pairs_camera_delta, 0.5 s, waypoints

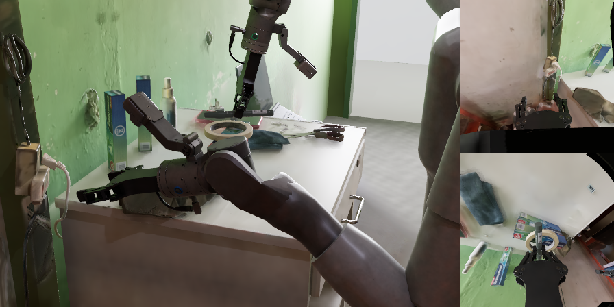R 17 -90 1341, -26 91 33, 13 37 -92, 14. L -211 52 998, -85 11 52, 46 -34 82, 72. Camera 572, 0 -93 -38

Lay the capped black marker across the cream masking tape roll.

R: position x=-12 y=+3 z=-9 rotation rx=+0.0 ry=+0.4 rz=+0.7 grip=-14 | L: grip=+1
